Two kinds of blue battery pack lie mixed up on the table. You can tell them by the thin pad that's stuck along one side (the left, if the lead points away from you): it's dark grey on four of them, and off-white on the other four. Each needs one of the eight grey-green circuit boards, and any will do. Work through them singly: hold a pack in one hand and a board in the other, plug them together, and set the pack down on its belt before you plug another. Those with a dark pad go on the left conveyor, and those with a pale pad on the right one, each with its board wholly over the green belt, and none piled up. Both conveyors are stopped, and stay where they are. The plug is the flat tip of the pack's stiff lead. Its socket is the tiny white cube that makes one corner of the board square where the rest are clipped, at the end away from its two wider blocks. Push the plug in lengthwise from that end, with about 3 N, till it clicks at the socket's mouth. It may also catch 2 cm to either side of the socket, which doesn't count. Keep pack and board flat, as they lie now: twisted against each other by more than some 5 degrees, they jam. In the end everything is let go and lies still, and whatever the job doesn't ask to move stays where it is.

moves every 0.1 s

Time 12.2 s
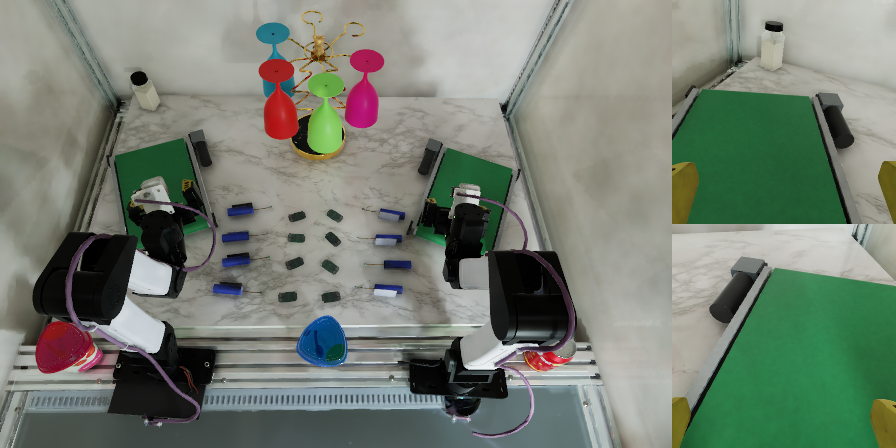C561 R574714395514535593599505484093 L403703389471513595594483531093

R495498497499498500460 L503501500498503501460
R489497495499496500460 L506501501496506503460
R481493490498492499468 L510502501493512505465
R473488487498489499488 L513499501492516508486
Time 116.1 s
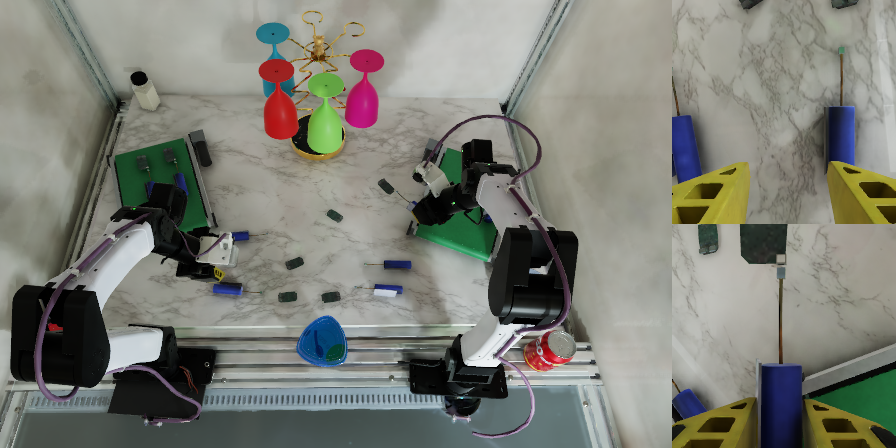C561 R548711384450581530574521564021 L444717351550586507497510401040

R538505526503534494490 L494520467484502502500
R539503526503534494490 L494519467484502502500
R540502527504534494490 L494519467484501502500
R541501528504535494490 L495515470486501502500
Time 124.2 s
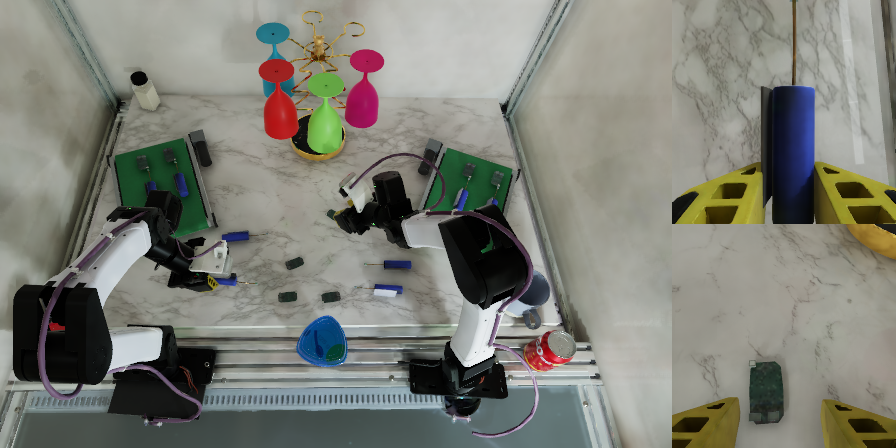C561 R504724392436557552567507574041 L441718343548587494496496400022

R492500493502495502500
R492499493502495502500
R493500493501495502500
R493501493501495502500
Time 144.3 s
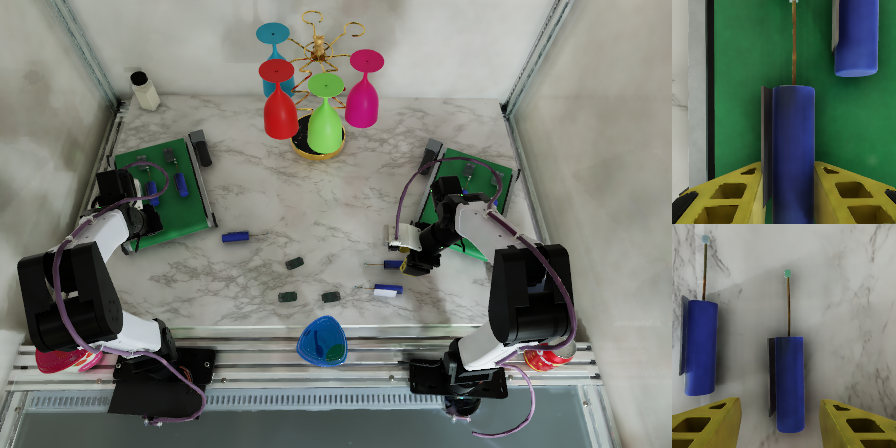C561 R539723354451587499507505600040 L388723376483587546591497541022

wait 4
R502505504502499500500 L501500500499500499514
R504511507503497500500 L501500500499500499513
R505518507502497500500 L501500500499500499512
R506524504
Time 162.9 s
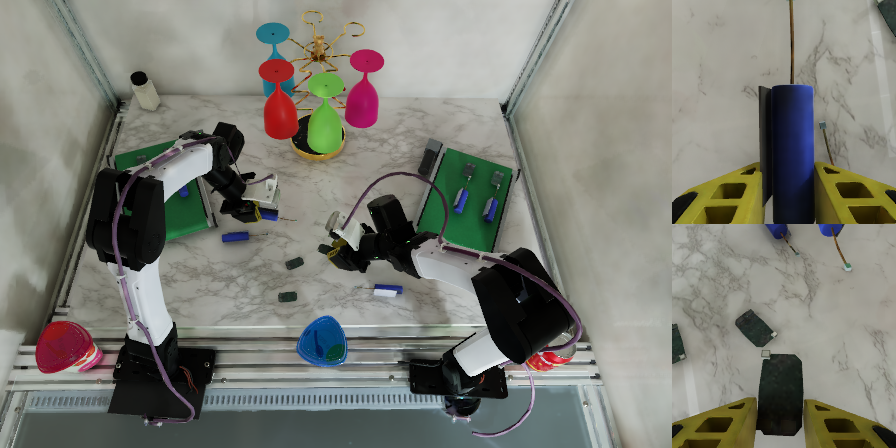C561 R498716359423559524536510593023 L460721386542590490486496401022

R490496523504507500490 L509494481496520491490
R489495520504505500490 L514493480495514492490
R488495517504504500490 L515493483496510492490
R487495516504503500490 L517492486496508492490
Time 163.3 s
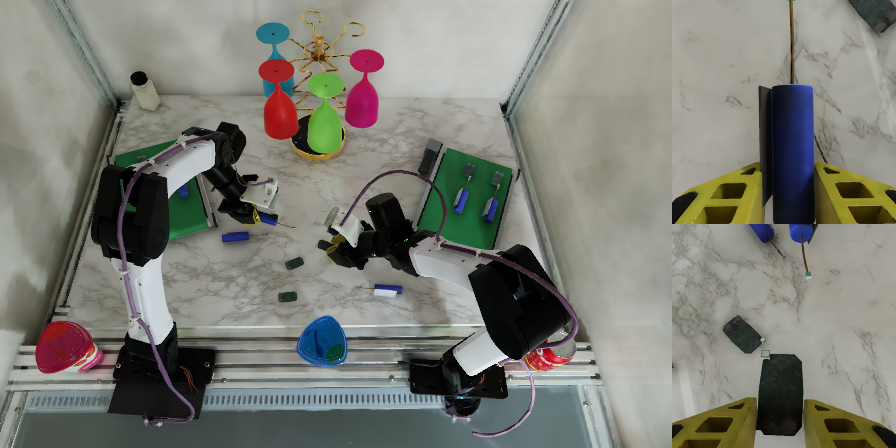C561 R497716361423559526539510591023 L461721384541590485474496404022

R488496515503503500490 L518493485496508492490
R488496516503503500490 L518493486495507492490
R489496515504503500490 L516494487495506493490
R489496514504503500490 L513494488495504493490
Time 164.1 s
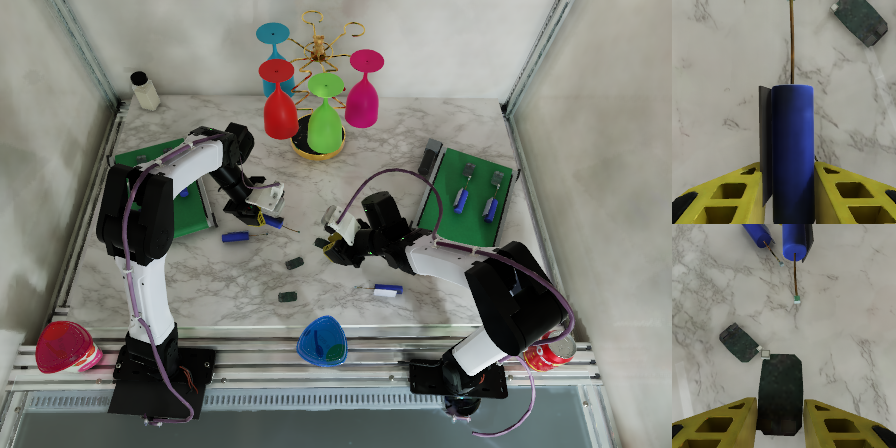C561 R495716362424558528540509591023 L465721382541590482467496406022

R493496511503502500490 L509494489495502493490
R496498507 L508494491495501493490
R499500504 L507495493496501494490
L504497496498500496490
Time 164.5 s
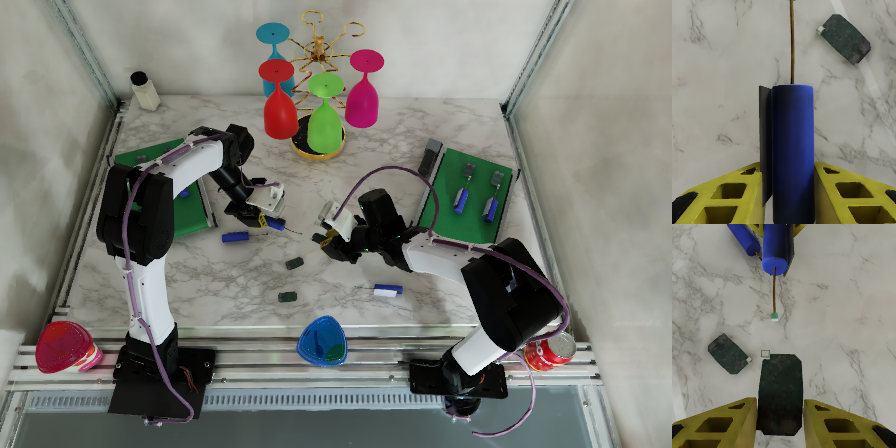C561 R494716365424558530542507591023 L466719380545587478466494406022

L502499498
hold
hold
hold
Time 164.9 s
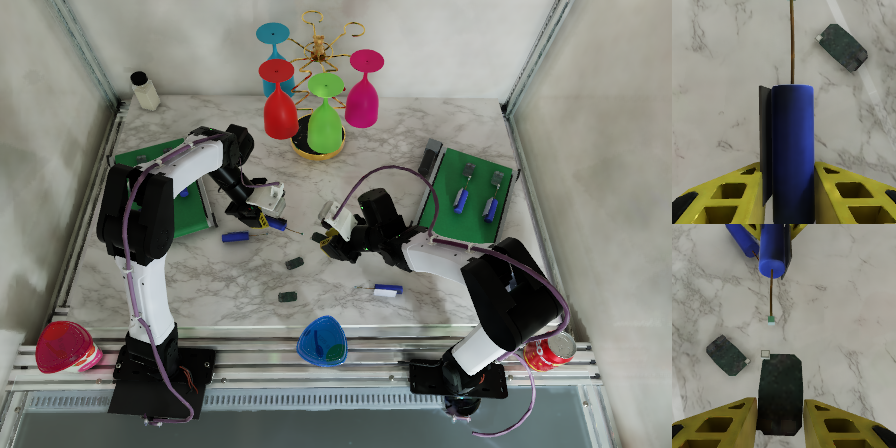C561 R494715365424558530542507591023 L467719380546586477466494406022

hold
L499501501
L499501501501501500490
L500501502502502499490
L501501502503503499490
L501501503503503498490
L502502504504504497490
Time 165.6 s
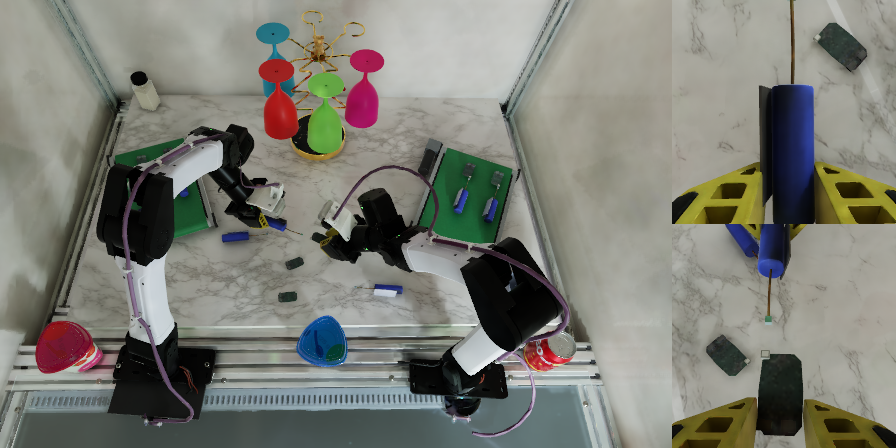C561 R494715365424558530542507591023 L467719380546586478464495407022

L502501504503503498490
L501502504503502498490
L501502503
L501502503
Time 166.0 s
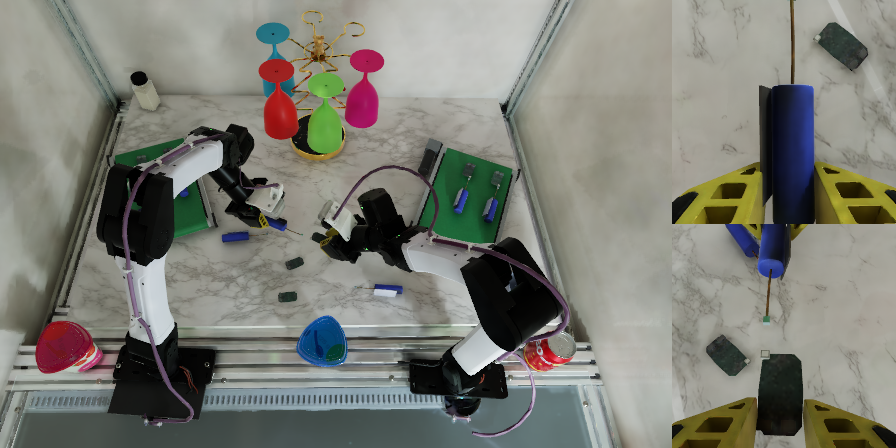C561 R494715365424558530542507591023 L467719380547586478461497408022

L501502503
L500502502
L500502501
hold
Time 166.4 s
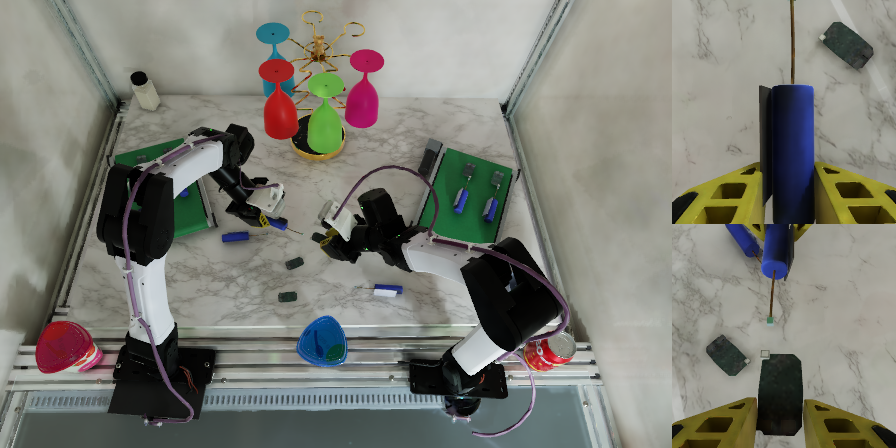C561 R494715365424558530542507591023 L468719381548585479461499408022

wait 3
L503500498499501500490
L505500496
L505500496499502500490
L507500495
L509501493499503500490
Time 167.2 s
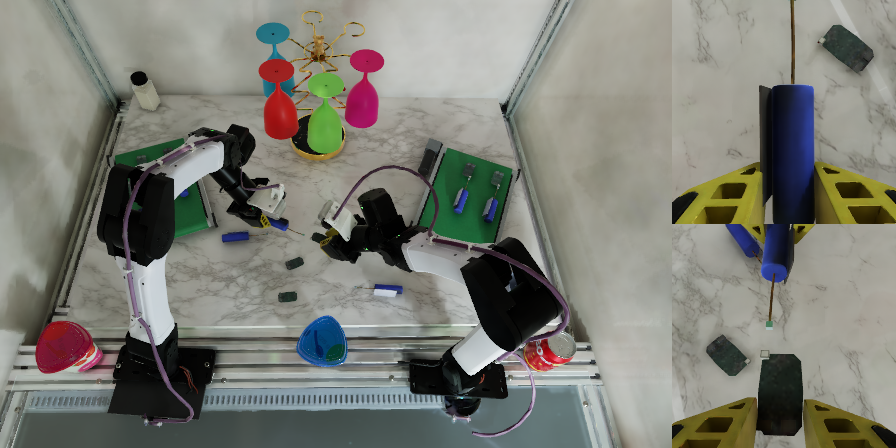C561 R494715365424558530542507591023 L468719380548585479460499408022

L509501493499503501490
R499499500 L508500493499500500490
R499498500501500500490 L508499494499497499490
L507499494499496499490
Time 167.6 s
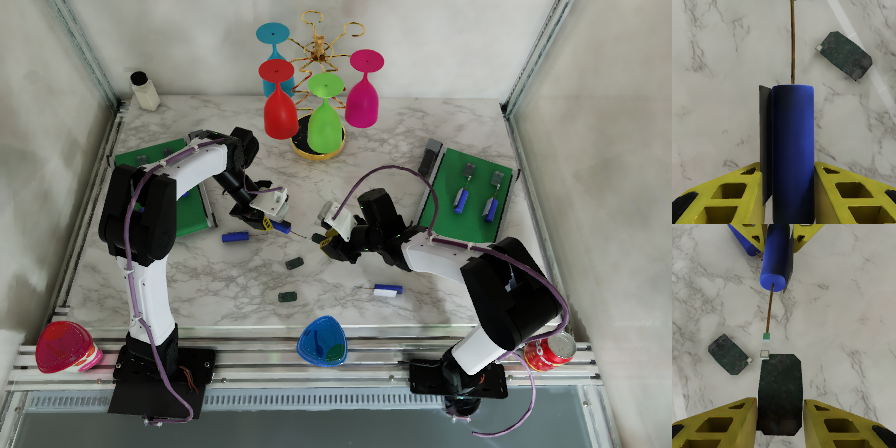C561 R494716364424558529542508591023 L470720379548585478460499408022

R498497501 L506496496500497499490
R498495503 L506493498
R497494503503500502490 L505492499
R497494503503500502490 L505492499
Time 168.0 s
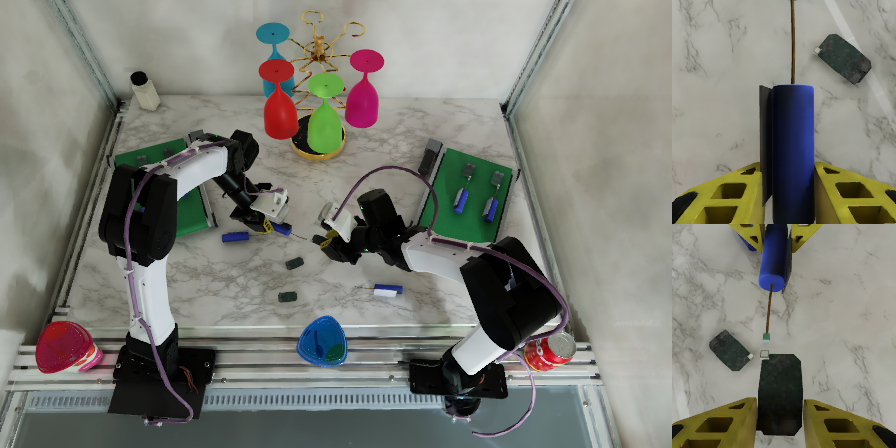C561 R494716364425559529542509591023 L470721378549584477461498408022

R497494503503500502490 L505491499
R497494503503500502490 L505492500
R497494503503500502490 L505492500
R498494503503500501490 L505493500
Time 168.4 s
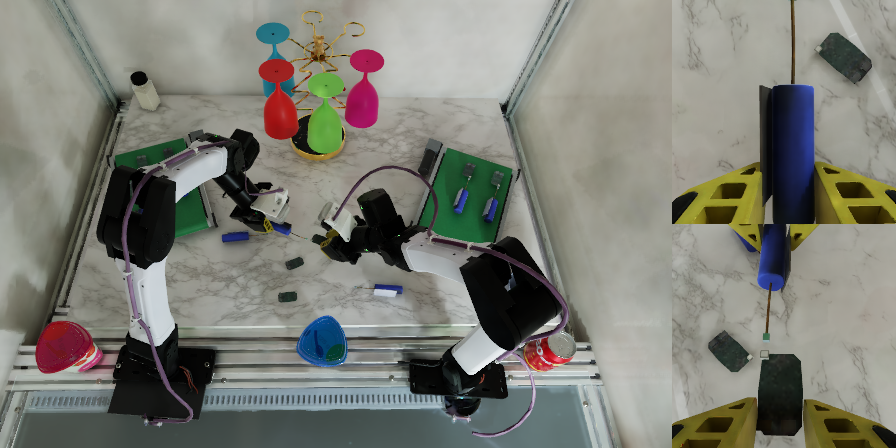C561 R494716364425559529542508590023 L470721378547586479462498408022

R498495502 L505495499
R498495502 L505496499
R498495501 L505497499
R498495501 L505497498
R498496501 L505497498
R493489503504499503490 L510495495498502495490
R489483506506498506490 L516492491496502493490
R484476509508497508490 L522490487495503490490
R480470511510496510490 L526488484494504488490
R479468512511496510490 L528488483494504488490
R476464514513496512490 L531486482493505486490
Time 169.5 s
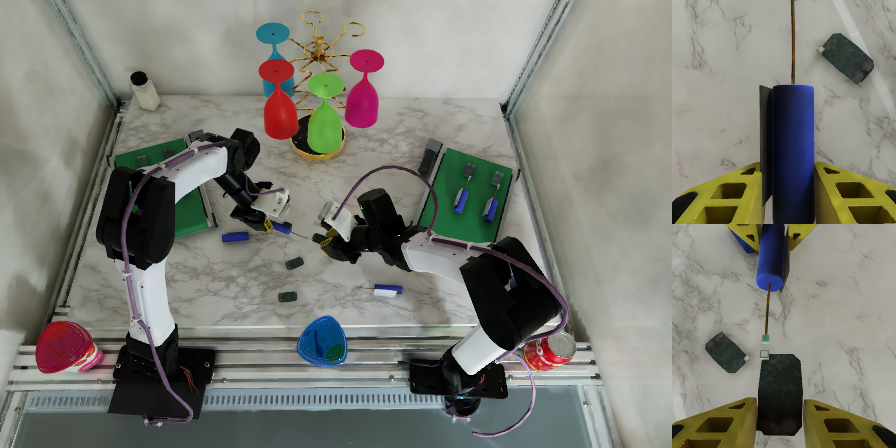C561 R494716365425559530542508590023 L470720379547586480462499407022

R474461515514496513490 L534485480493505485490
R473459516514495514490 L535485479492506484490
R471456516515495514490 L537484477492506483490
R470455516515494515490 L536484477492506483490
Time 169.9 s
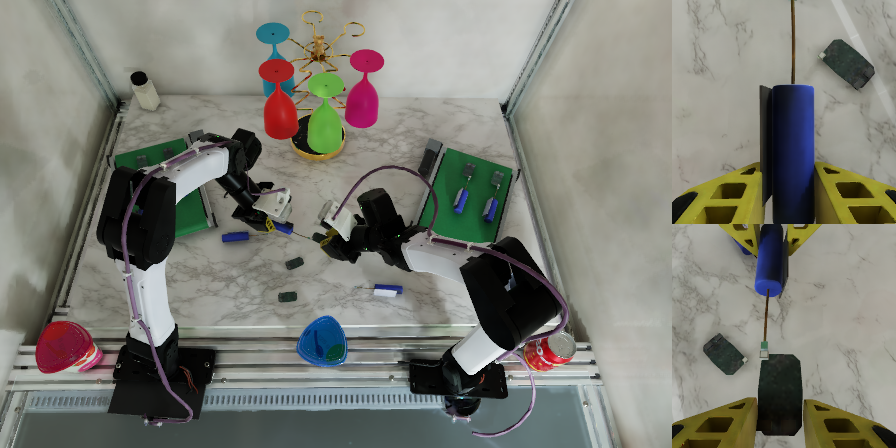C561 R494716365425558531543507590023 L471720379547586480463499407022

R468453517516494516490 L538483476491507482490
R467450518517494516490 L540482475491507482490
R466450518517494517490 L540482474491507481490
R466450518517494517490 L540482474491507481490
R466450518517494517490 L540482474491507481490
R467450518517494517490 L540482474491507481490
R466450518517494517490 L540482474491507481490
R466450518517494517490 L540482474491507481490
R466450518517494517490 L540482474491507481490
R466450518517494517490 L540482474491507482490
R466450518517493517490 L540482474490507482490
R475462513512495513490 L529486481493505486490
R483474508508496509490 L518490487495504490490
R489483504505497506490 L510493492497503494490
R497495499501499502490 L500497498499501498490
R505507494496500498490 L490501504501500502490
R507510493495500497490 L488502506501499503490
R506509493496500497518 L489501505501500503490
R506509493496500497518 L489501505501500503490
R506509493496500497516 L489501505
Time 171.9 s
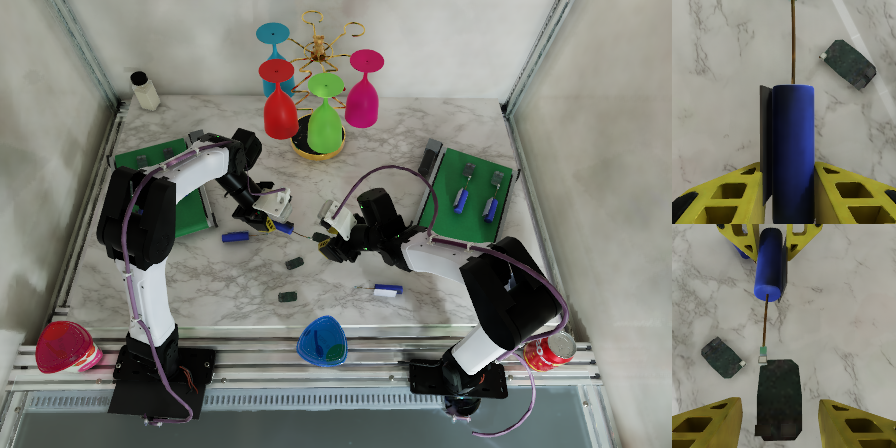C561 R493715366425557532543506590039 L471720379548586480463499407022

R508511492494501497500 L489502505501500503490
R511504490494501496500 L489502505501499503490
R514497488494500496500 L489502505501500503490
R520485486495500497500 L483500506500501501490
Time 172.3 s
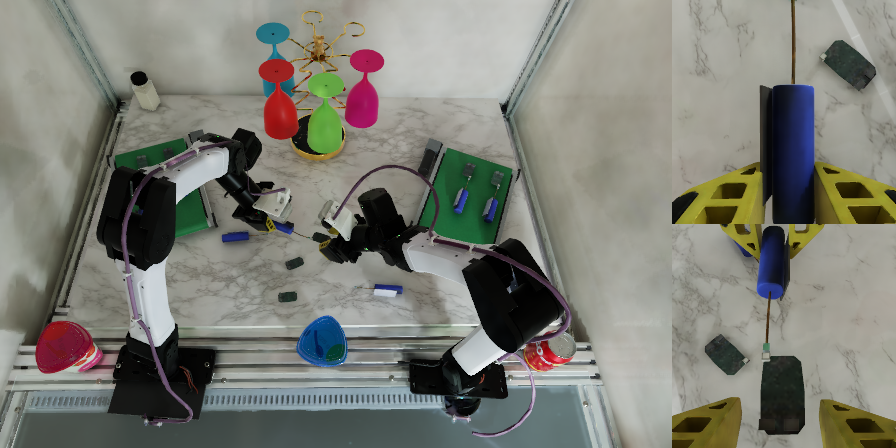C561 R494715365425558531543506590039 L471720379548586480463499407022

R523473486495500497500 L477498508499502499490
R527481484495498495500 L474496510499495499490
R530495483494495492500 L475497508498489500490
R538511475492491487500 L480497502497483500490
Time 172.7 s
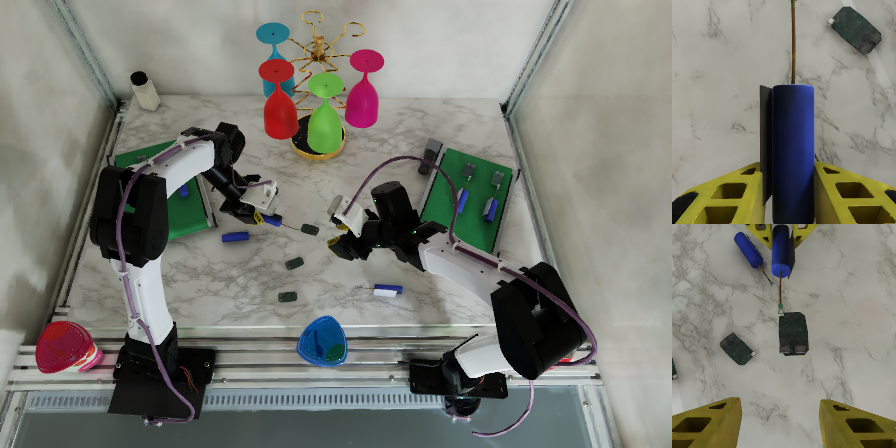C561 R500706362425559530541505591039 L463718382549586484467501405022

R544518469491488484500 L482495499497479500490
R535514472493490487500 L487496499498481499490
R535510470494488487500 L488496503499480499490
R537510467493486487500 L488499505499478499490
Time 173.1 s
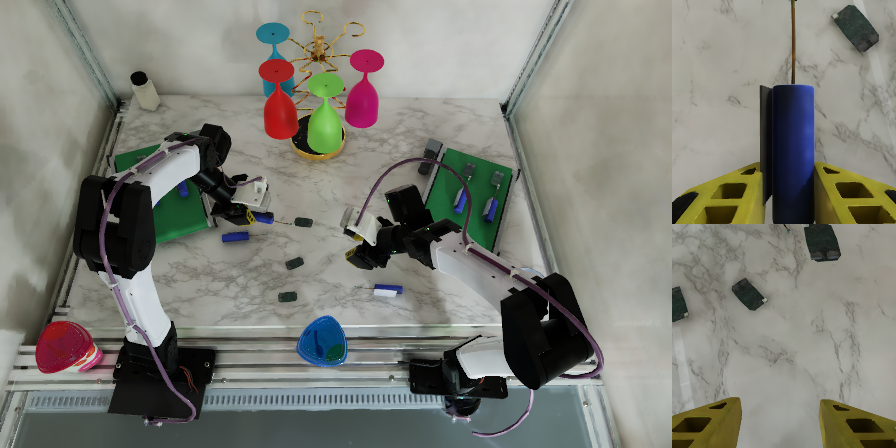C561 R509710356430568522533503595039 L458716381551585491484499401022

R537510469493488488500 L489500504498480499490
R539510467493487487500 L488498505499478499490
R540510463492485486500 L487497507500477499490
R537510465492487488500 L487499505499479500490
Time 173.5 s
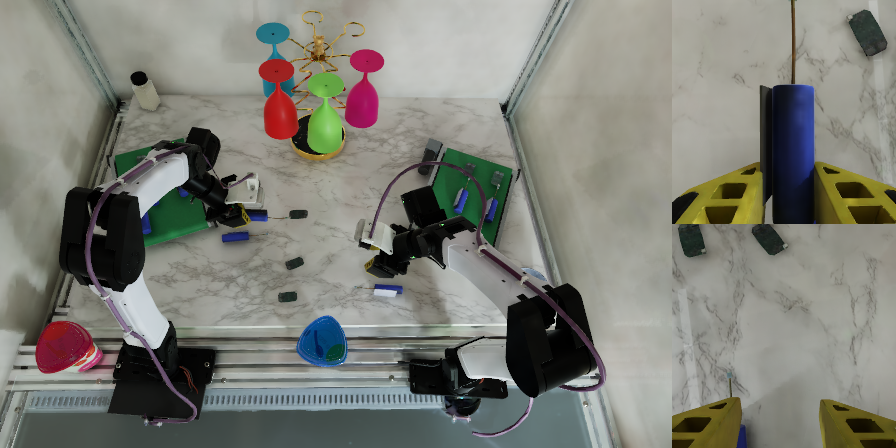C561 R518713351436575515524500597039 L455714381553585498500497400022

R537514464492488489500 L485498507500476500490
R538518463492488489500 L483499508500473501490
R534523464492491491500 L479499507500470501490
R531529464490493492500 L478496510500468501490
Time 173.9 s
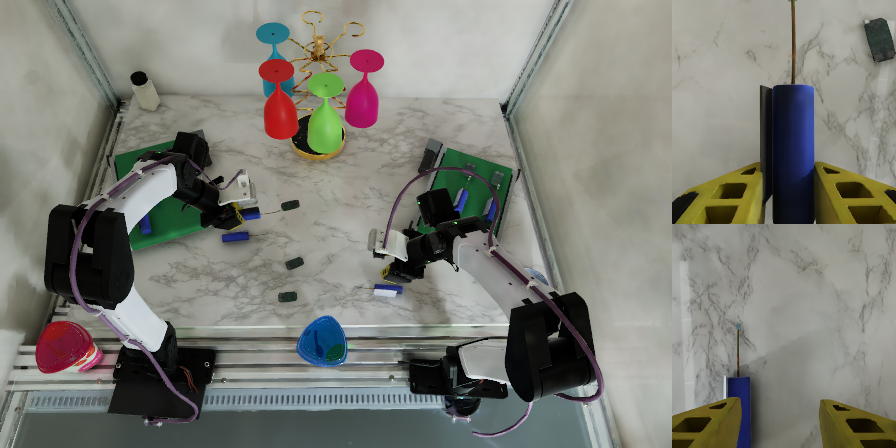C561 R527716347440580511514497599039 L450712379552585509525495403022

R524528465489495493500 L477496512501468501490
R520522470490497494500 L477497512501467501490
R515516474491498495500 L475500512501467501490
R513513476490499495500 L474502513501467502490
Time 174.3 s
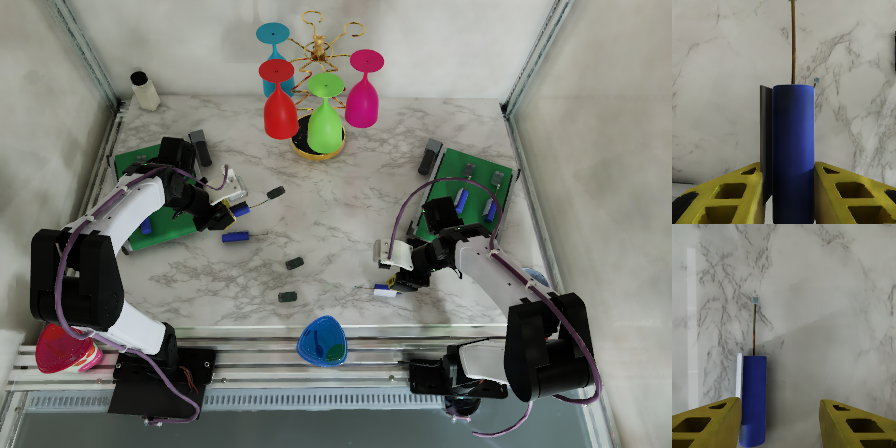C561 R530719344442581508510497599039 L443710379547586522551494414022

R512511478491500496500 L472504515501467502490
R511510478490501496500 L472505517502466502490
R511510478490501496500 L471505517502466502490
R511510478490501496500 L470504517503466502490
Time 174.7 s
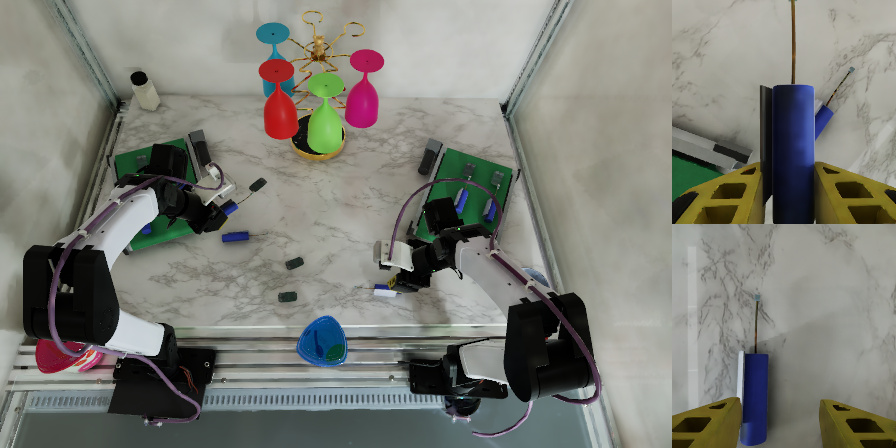C561 R531720344442581507509498600039 L436711379538587531573492432022

R510509479491501496500 L469502518504466502490
R508507483492501497500 L468502518504466502490
R505504487494500498500 L468502518504466502490
R503502492496500499500 L468502518504465502490
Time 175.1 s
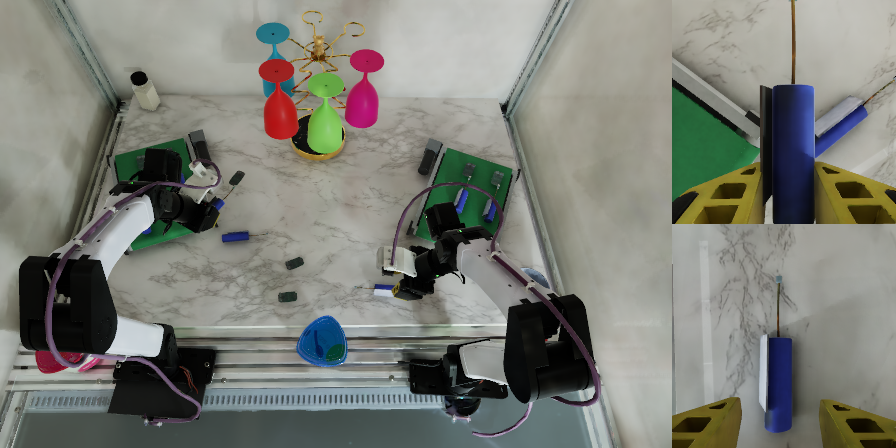C561 R533722340444583503510503599039 L430712379529588538587492452022

R501501495 L467502517505465502490
R500500498 L466501517505465503490
L465500517505465503490
L465500517506465503490
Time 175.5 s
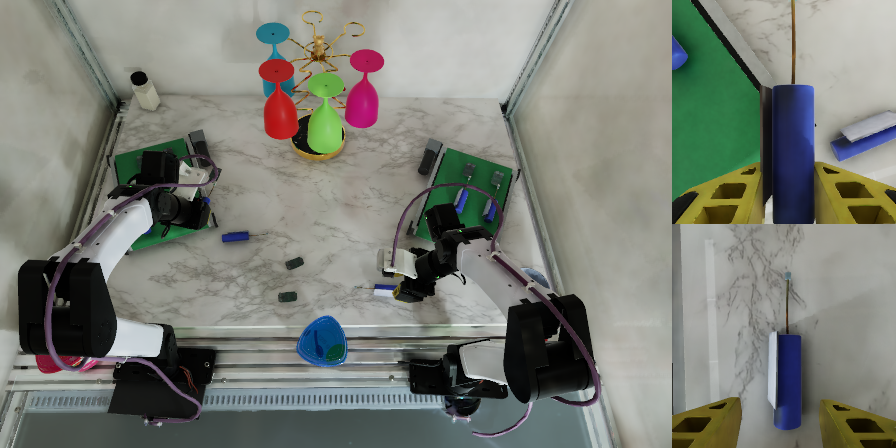C561 R533722339445583501510505599039 L422713380515589542598493482022

L465500517506464503490
L465500516506464504490
L464500515505464504490
L463500515505464504490
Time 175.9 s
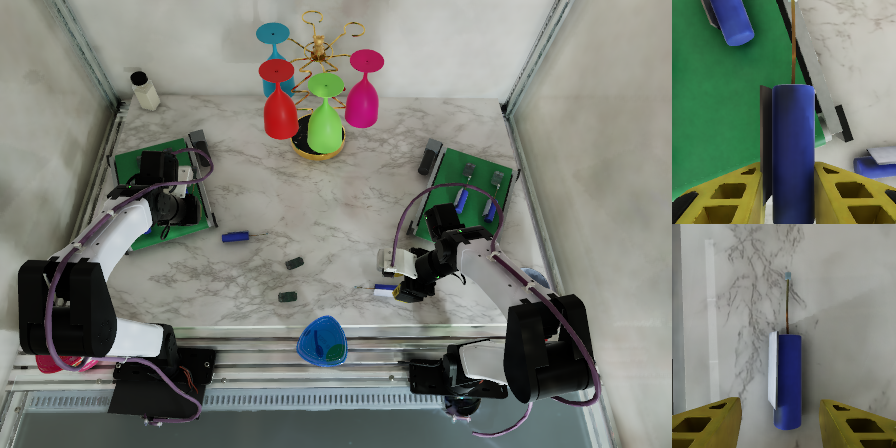C561 R533722339445583501510505599039 L416713380503590544600494507022

L465506516505467504490
L467512516505470504490
L474509516505477504490
L479511516506483505490
